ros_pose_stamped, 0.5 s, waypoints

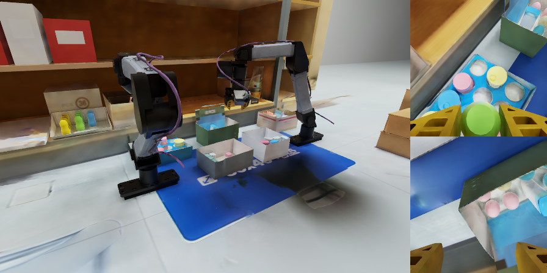R 164 -72 181, 9 -1 -100, 39 92 3, 53. L 173 307 232, 47 -58 -67, -79 -61 -2, 25. Camera -624 524 449, 81 -44 -39, -48 -88 0
right_pose: {position: {x: 0.1636, y: -0.0722, z: 0.1812}, orientation: {x: 0.198, y: 0.979, z: 0.006, w: 0.047}}
right_gripper: {position: 0.0530}
left_pose: {position: {x: 0.1726, y: 0.3066, z: 0.2318}, orientation: {x: 0.818, y: -0.406, z: 0.370, w: 0.171}}
left_gripper: {position: 0.0250}

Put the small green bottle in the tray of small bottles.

right_pose: {position: {x: 0.2061, y: 0.0140, z: 0.1352}, orientation: {x: -0.004, y: 0.992, z: -0.008, w: 0.126}}
right_gripper: {position: 0.0526}
left_pose: {position: {x: 0.2134, y: 0.4439, z: 0.2318}, orientation: {x: 0.878, y: -0.184, z: 0.433, w: 0.088}}
left_gripper: {position: 0.0216}
